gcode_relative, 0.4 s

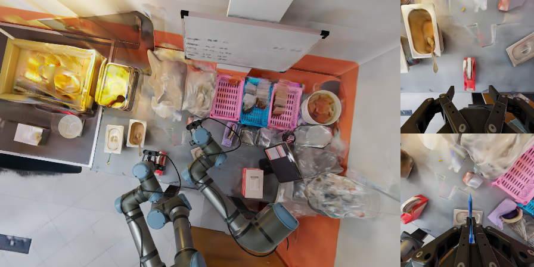R 502 112 221, 0 0 -100, 59 -81 0, 8. L 305 360 189, 0 -1 -100, 0 -100 1, 87. Camera 469 109 1449, 5 1 -100, 16 -99 0

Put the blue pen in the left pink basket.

T1 G91 G1 X54.9 Y-31.6 Z66.7 A-0.1 B0.0 C-9.4 S0.0
T2 G91 G1 X0.0 Y0.0 Z0.0 A0.0 B0.0 C0.0 S87.1
